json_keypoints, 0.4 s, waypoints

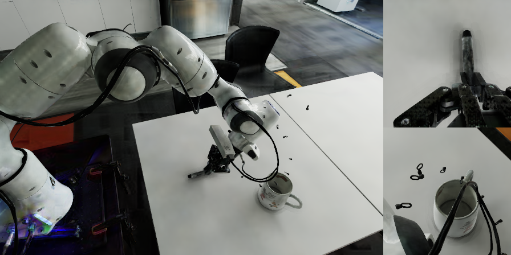R 539 -7 20, -61 4 -79, 6 100 0, 15. Camera 307 -442 763, 24 65 -72, 94 -34 1
{"arm": {"points": [611.7, -11.6, 115.0, 537.9, -24.6, 19.7, 539.9, 10.0, 19.6]}}

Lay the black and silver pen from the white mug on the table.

{"arm": {"points": [611.8, -11.4, 114.0, 537.4, -35.5, 18.7, 540.6, 20.6, 18.6]}}
